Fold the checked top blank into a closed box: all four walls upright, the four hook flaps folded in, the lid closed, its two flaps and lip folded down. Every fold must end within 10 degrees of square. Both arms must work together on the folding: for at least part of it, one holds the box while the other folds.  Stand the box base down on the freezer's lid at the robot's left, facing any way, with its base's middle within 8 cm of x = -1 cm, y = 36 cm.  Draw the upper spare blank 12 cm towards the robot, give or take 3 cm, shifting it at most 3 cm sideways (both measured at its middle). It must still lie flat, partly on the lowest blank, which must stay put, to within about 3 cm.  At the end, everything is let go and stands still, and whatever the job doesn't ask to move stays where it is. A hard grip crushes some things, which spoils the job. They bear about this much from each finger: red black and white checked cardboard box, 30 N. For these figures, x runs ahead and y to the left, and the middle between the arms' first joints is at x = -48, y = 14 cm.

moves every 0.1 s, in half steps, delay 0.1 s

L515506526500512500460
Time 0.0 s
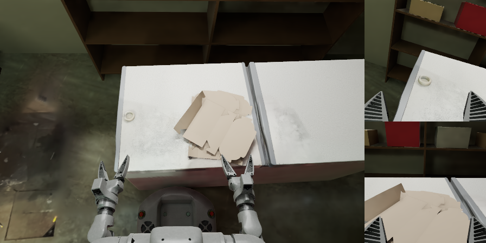C566 R570771329501536593600498500119e549727167 L431773326496537593595472516119e453727165

L528512553500524500460
L532510561502526500460e407578549
L536506563502524498460e406568555
L538512563500524500465
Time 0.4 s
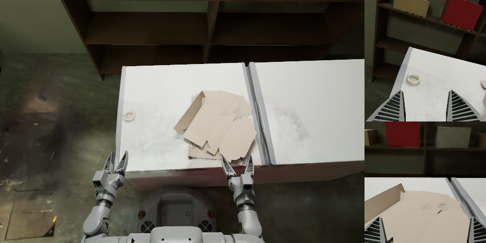C566 R570771329501536593600498500119e549727167 L436775334509537592596471502054e443738172

L540512567500524500489
L525504543502514500500
L527504541500512498500
L541512549498514496500
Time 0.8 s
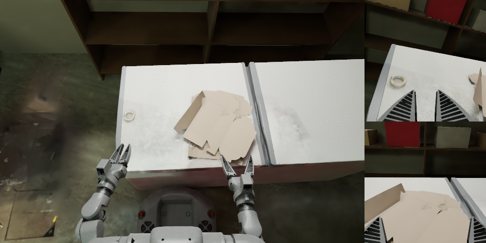C566 R570771329501536593600498500119e549727167 L442778344521538590595471490029e431749184

L548510559498516496500
L531506541498510496500
L533506539498508496500
L545512547496510494500
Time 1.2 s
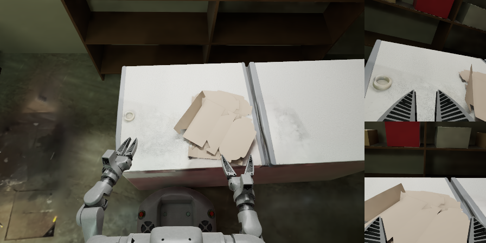C566 R570771329501536593600498500119e549727167 L450781353530539587593468483029e426756197

L550512555496510494500
L531506539498506496500
L533506537498506496500
L545514545496508494500
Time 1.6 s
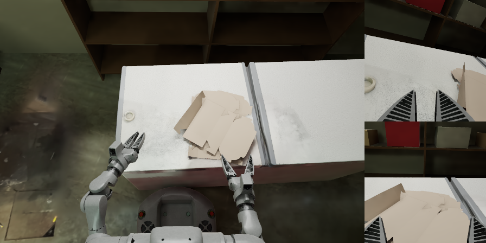C566 R570771329501536593600498500119e549727167 L458784361536540584591464478029e425762209

L550514553496510494500
L531506539498506496500
L533506539496506496500
L545514545494508494500e488508566
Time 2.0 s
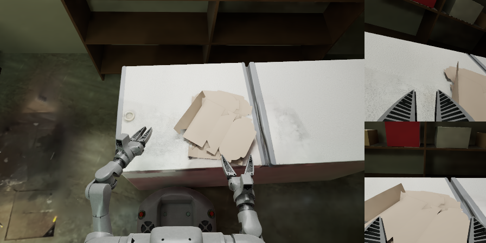C566 R570771329501536593600498500119e549727167 L467787369542542581588460475029e424765221

L550512553496508494500e488506572
L527508537498506498500
L531504539498506496500
L545510547496508494500
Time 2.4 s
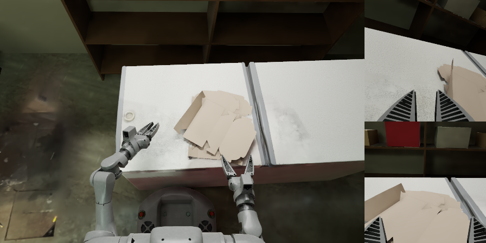C566 R570771329501536593600498500119e549727167 L475790377547543577585456472029e423766233

L552510553496510492500
L533504537498506494500
L533504537498506496500
L547510545496508494500e496490564
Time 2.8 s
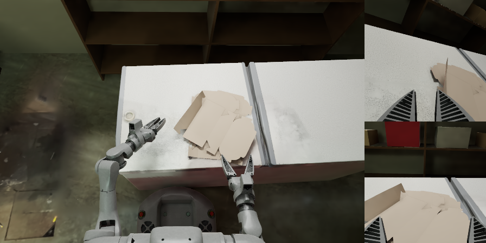C566 R570771329501536593600498500119e549727167 L484793385553543573582452469029e424766244

L550510555496508494500
L525504541
L529502541498506496500
L545510547496508494500
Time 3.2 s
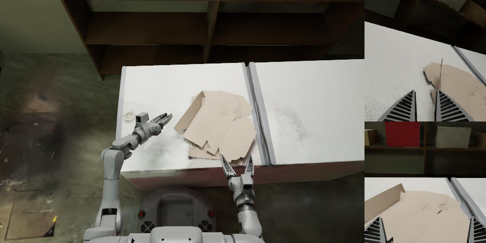C566 R570771329501536593600498500119e549727167 L492796393558544568578448466029e424764256

L548510557496508494500
L533502541498506494500
L531502541498506494500
L545510547496508494500
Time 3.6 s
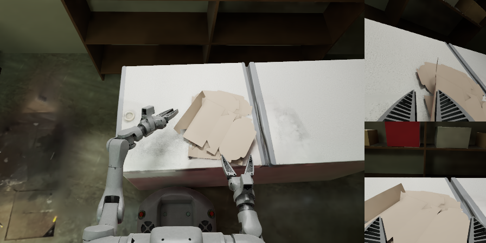C566 R570771329501536593600498500119e549727167 L501799401564544563574444464029e425761268

L548508553496508494500
L533500541498504496500
L527498535500504496500
L529502529500504496500
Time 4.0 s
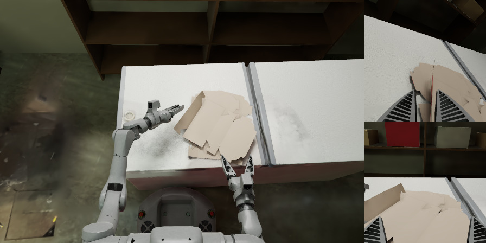C566 R570771329501536593600498500119e549727167 L509802410569543559570439462029e428755280

L525502529498504498500
L523500523
L517496522500502498500
L514498516
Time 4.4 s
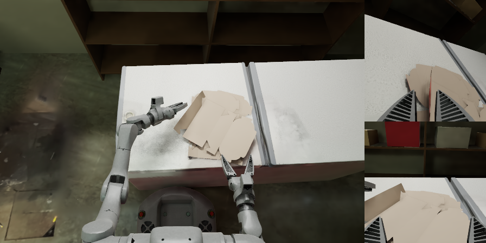C566 R570771329501536593600498500119e549727167 L513803414570543557569438462029e430751287

L512498514500502498500
L512498512
L510498512500502498500
L510498510
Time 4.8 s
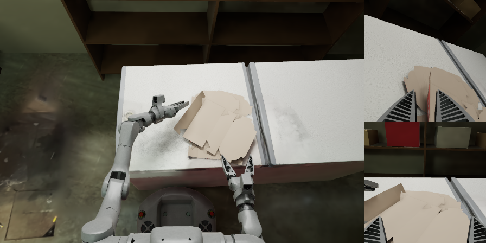C566 R570771329501536593600498500119e549727167 L515803416572542556567437461029e431748290

L508500510
L508498508500502500500
L506498504
L502496504
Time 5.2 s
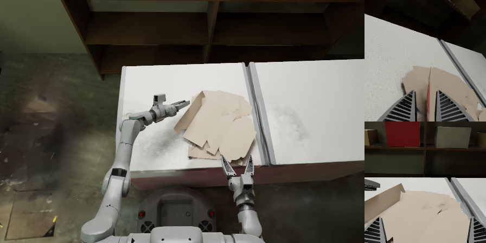C566 R570771329501536593600498500119e549727167 L516803417572542555567436461029e432746293

hold
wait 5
L518522489
L533546479
L531550477
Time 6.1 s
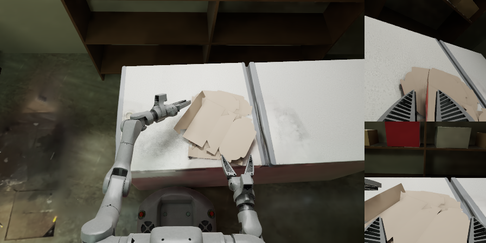C566 R570771329501536593600498500119e549727167 L519805417572542555567437460029e433746293

L525542481
L524538483
L516526488500500500477
L506512492498500500477
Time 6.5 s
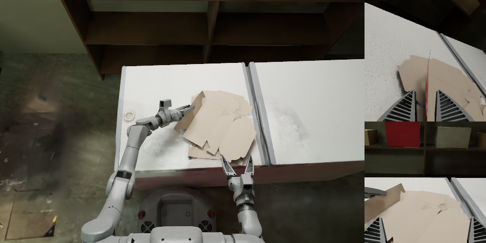C566 R570771329501536593600498500119e549727167 L524813414572542555567437460021e436748292

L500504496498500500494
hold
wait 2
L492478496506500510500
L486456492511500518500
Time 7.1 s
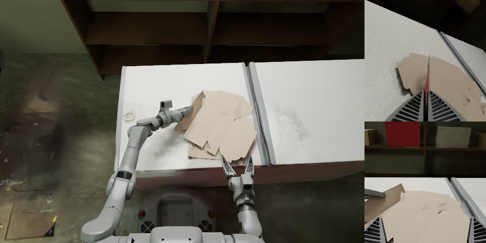C566 R570771329501536593600498500119e549727167 L524812413572542555567438460003e436749290

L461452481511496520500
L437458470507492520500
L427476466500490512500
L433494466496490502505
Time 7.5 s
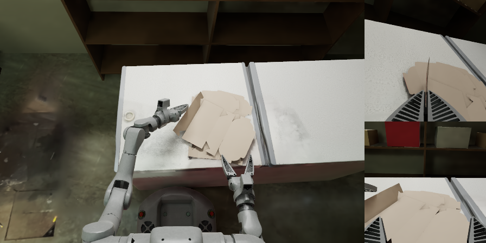C566 R570771329501536593600498500119e549727167 L515802410564548561576450459002e432755281

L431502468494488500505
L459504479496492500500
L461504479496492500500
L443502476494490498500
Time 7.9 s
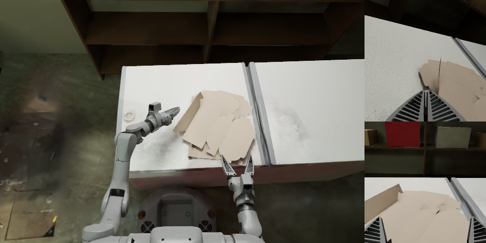C566 R570771329501536593600498500119e549727167 L504802405559550564579449467002e429760273

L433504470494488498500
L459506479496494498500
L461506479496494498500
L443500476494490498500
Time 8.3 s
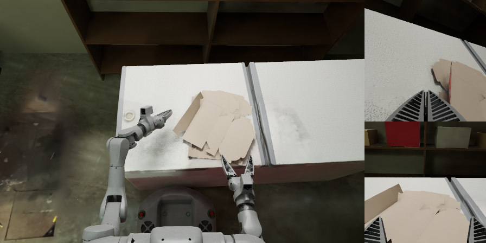C566 R570771329501536593600498500119e549727167 L493802401555551566581447474002e428762266

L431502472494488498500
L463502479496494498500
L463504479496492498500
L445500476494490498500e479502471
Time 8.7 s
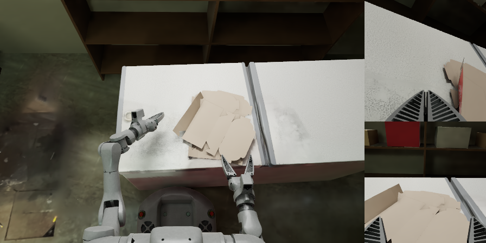C566 R570771329501536593600498500119e549727167 L482802397551553568582446481002e426764261

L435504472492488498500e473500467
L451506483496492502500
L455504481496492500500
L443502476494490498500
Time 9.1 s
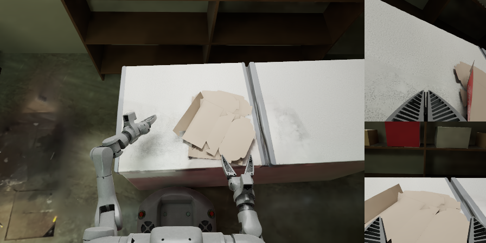C566 R570771329501536593600498500119e549727167 L471802393547555569582444489002e423764255

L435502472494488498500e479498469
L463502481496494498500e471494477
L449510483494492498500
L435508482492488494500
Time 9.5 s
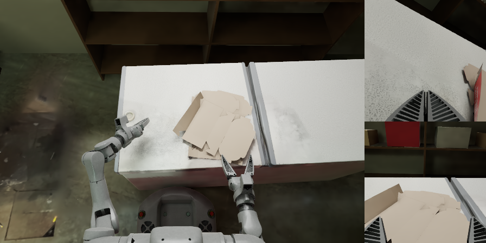C566 R570771329501536593600498500119e549727167 L461802388543557570582442496002e420764251

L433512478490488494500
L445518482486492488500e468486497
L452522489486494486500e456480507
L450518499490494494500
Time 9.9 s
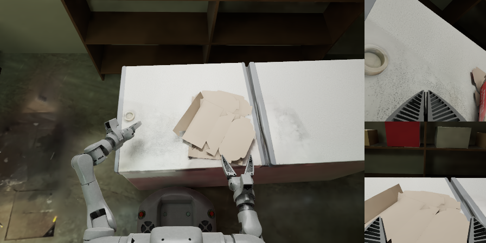C566 R570771329501536593600498500119e549727167 L450805384543560568577437507002e417763250

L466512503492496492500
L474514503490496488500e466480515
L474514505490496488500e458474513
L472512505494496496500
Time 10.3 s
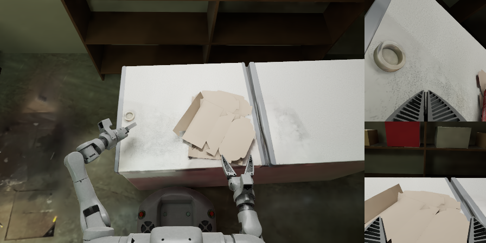C566 R570771329501536593600498500119e549727167 L443809384546562564572432514002e412760253

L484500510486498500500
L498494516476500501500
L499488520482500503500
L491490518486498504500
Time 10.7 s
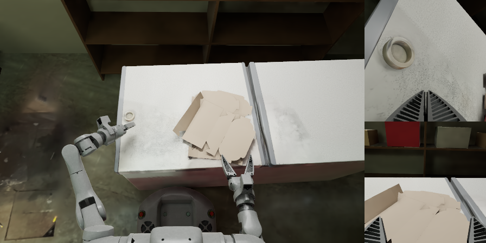C566 R570771329501536593600498500119e549727167 L442810385545569557571434523002e408755260

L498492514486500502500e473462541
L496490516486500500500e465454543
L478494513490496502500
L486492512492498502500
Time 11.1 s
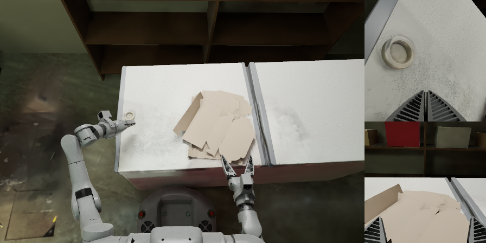C566 R570771329501536593600498500119e549727167 L442809387545575549572437529002e404749269

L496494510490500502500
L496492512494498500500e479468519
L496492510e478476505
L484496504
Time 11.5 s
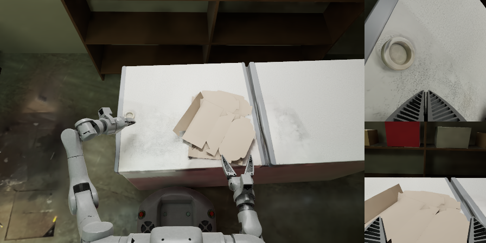C566 R570771329501536593600498500119e549727167 L442809388544578545573440532002e402744273

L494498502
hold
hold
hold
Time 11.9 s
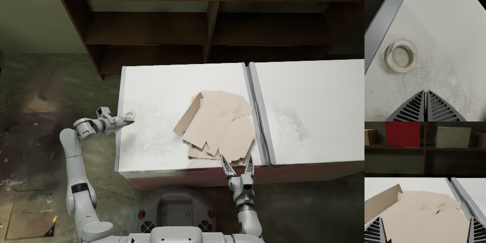C566 R570771329501536593600498500119e549727167 L441808389544577546573440533002e401743273

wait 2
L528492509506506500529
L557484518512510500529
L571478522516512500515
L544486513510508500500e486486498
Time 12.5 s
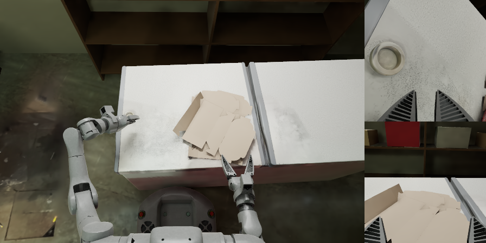C566 R570771329501536593600498500119e549727167 L449806392546574549574438525030e401744273

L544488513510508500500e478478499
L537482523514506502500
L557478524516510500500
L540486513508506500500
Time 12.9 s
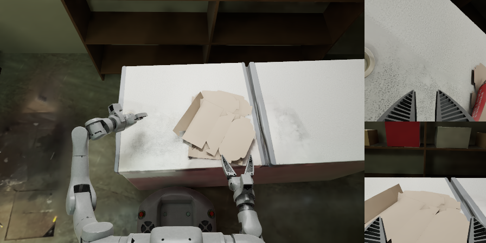C566 R570771329501536593600498500119e549727167 L458803395549570551575436516030e401743274

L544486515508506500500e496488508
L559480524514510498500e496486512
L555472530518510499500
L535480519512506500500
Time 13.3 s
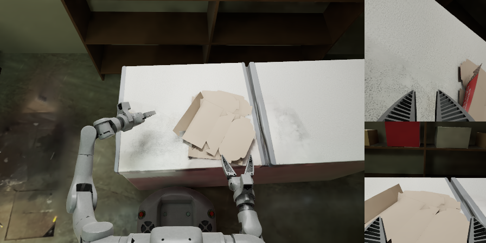C566 R570771329501536593600498500119e549727167 L469801398553566553575435506030e401742275

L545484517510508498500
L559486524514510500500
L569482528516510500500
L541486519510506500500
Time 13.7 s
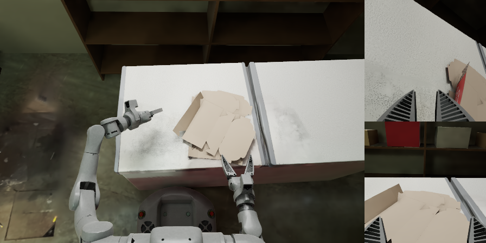C566 R570771329501536593600498500119e549727167 L479799402556561555575434496030e404742278

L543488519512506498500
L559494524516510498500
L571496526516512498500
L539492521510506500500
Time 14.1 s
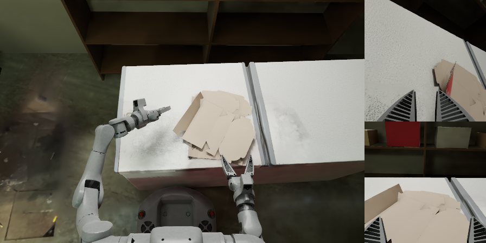C566 R570771329501536593600498500119e549727167 L491799405561555557574435484030e407743281

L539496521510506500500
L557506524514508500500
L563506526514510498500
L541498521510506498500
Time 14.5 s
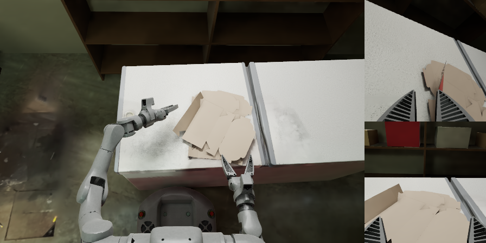C566 R570771329501536593600498500119e549727167 L501800409564551557573436475030e411743285

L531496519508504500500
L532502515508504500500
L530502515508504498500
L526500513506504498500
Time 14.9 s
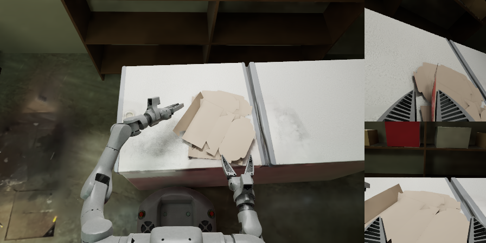C566 R570771329501536593600498500119e549727167 L508801411567547558571438468030e415742288

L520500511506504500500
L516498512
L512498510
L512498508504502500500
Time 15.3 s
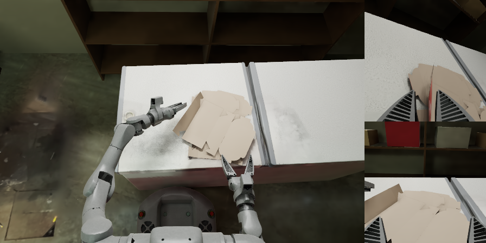C566 R570771329501536593600498500119e549727167 L512802413568545558570438465030e417742291

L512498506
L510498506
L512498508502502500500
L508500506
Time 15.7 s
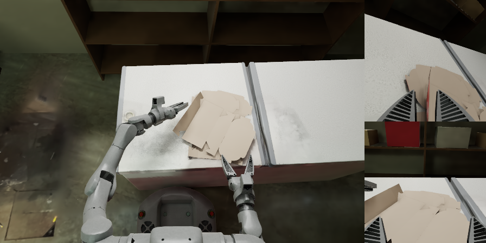C566 R570771329501536593600498500119e549727167 L514803414569544557570439463030e419741292

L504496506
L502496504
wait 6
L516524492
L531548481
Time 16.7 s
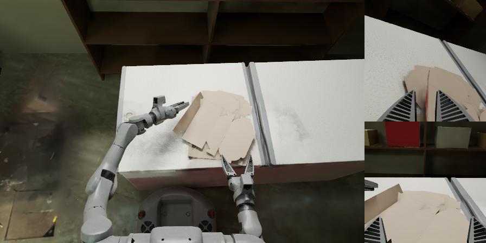C566 R570771329501536593600498500119e549727167 L516803414569543558570439462030e420741292

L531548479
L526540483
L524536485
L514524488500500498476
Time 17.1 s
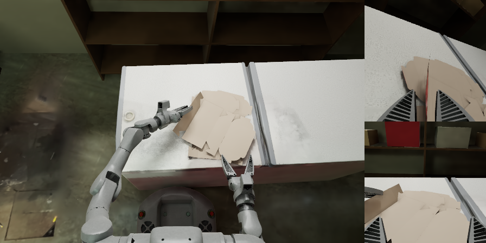C566 R570771329501536593600498500119e549727167 L521811412569543558570439462030e423744292

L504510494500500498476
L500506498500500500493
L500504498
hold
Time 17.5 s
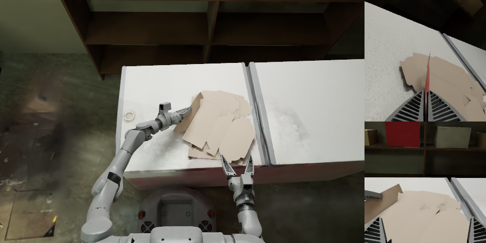C566 R570771329501536593600498500119e549727167 L522813411570543558569439462003e425744292

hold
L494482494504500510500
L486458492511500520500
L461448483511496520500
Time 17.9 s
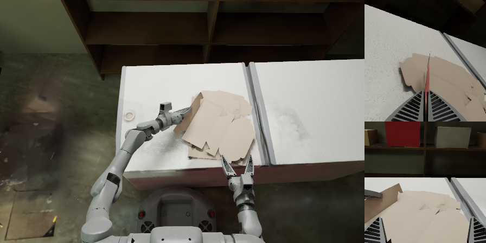C566 R570771329501536593600498500119e549727167 L522810410568545559572443460003e423745290

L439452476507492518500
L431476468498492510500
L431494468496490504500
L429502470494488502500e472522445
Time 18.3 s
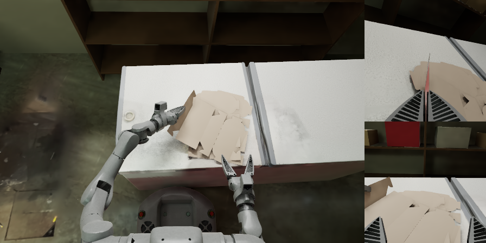C566 R570771329501536593600498500119e549727167 L510801406559549564579452463003e414747282

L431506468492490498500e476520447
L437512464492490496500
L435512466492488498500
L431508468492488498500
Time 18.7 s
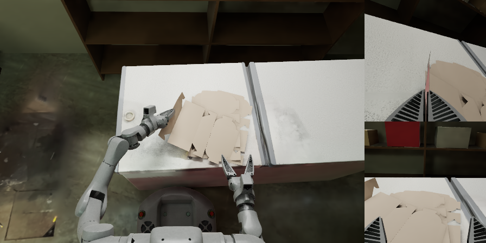C566 R570771329501536593600498500119e549727167 L496801402554551567582449472003e408750272

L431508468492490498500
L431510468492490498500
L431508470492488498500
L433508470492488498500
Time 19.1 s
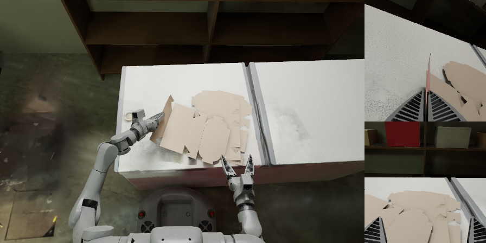C566 R570771329501536593600498500119e549727167 L481801396550553569582447482003e403750263

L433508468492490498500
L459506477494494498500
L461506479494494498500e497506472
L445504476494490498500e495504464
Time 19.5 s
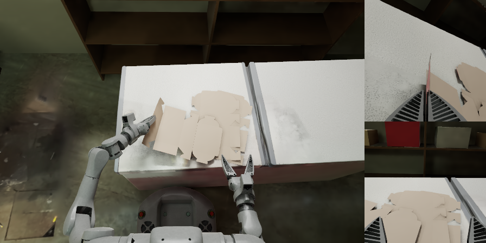C566 R570771329501536593600498500119e549727167 L470802392546555570583445490003e399750255

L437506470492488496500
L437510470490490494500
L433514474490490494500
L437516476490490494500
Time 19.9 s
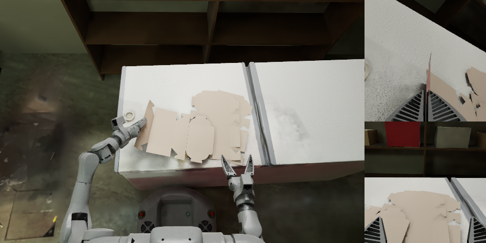C566 R570771329501536593600498500119e549727167 L455802387542557570581441500003e397749249

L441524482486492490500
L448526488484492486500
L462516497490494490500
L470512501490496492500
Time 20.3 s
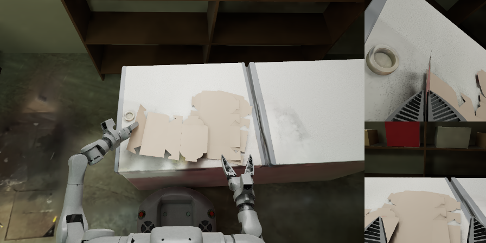C566 R570771329501536593600498500119e549727167 L446807384542561567576436510003e395748247

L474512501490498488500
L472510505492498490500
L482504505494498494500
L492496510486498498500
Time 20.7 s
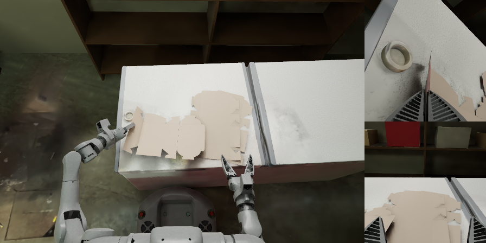C566 R570771329501536593600498500119e549727167 L441810384545562564572432516003e394746250

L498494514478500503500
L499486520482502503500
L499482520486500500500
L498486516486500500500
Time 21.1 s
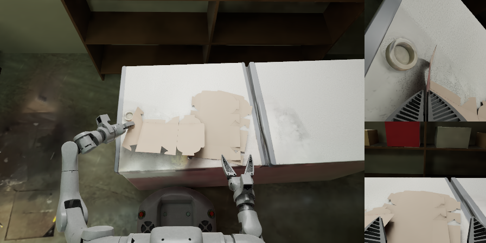C566 R570771329501536593600498500119e549727167 L441810386545571555572435525003e394743260

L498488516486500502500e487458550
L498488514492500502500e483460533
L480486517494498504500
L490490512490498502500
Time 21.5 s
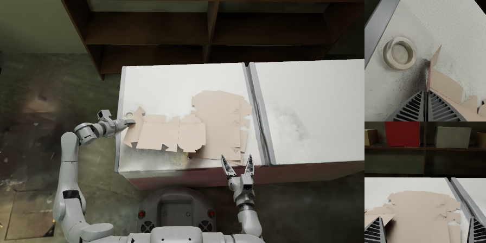C566 R570771329501536593600498500119e549727167 L442810387544576548573438531003e393737268

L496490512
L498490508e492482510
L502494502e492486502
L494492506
